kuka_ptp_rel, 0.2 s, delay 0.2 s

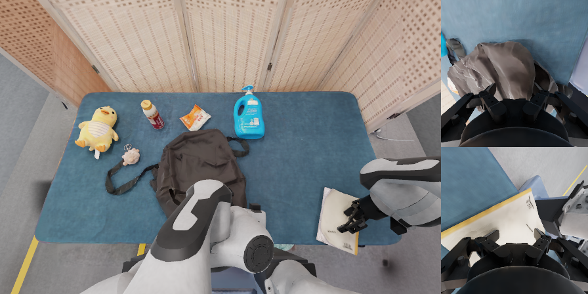R joints -24 13 -22 -151 8 134 38, 197 -461 25, -33 36 -87, -62 62 48, 85. L joints 30 -14 -88 -163 32 160 -43, 245 -12 69, 35 22 -91, -94 6 -35, 85. Camera 177 -13 767, 40 1 -92, 1 -100 -1

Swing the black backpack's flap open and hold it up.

R: PTP_REL {A1 -1.29, A2 0.42, A3 -0.81, A4 0.50, A5 0.08, A6 -0.10, A7 -0.93}
L: PTP_REL {A1 -0.18, A2 0.03, A3 0.23, A4 -0.04, A5 0.10, A6 -0.01, A7 -0.02}
